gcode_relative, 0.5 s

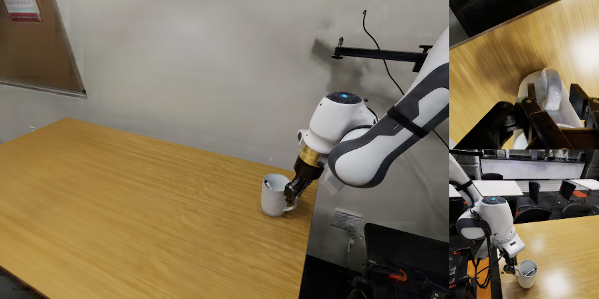R 437 -189 104, 17 -9 -98, 46 89 -1, 44. Camera 445 384 618, 30 -79 -54, -94 -35 -1

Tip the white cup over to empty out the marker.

G91 G1 X1.3 Y-0.7 Z-7.6 A0.0 B0.0 C0.0 S44.3
